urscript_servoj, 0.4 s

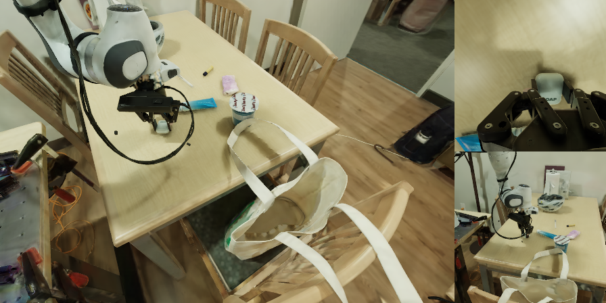R joints 10 39 7 -131 -23 169 -20, 458 184 16, -1 0 -100, -86 50 1, 43. Camera 391 -362 515, 31 54 -78, 87 -50 0
servoj([0.1805, 0.6828, 0.1299, -2.2911, -0.3958, 2.9550, -0.3565])
rq_move(129)

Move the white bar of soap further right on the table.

servoj([0.0262, 0.5427, 0.1598, -2.4340, -0.4005, 2.9579, -0.4682])
rq_move(246)
